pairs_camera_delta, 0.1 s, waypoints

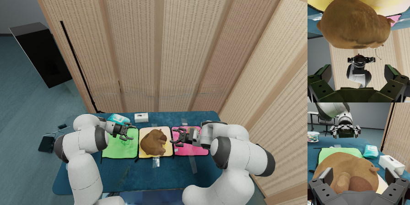R 138 250 1109, -93 -10 34, 29 -77 56, 85. L -153 237 1139, 97 25 6, 17 -80 58, 85. Camera 1159, 2 -69 -72

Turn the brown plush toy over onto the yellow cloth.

R: position x=+1 y=+0 z=+4 rotation rx=+0.2 ry=+0.2 rz=+0.2 grip=+1 | L: position x=+0 y=+0 z=+0 rotation rx=+0.4 ry=+0.0 rz=+0.1 grip=-1
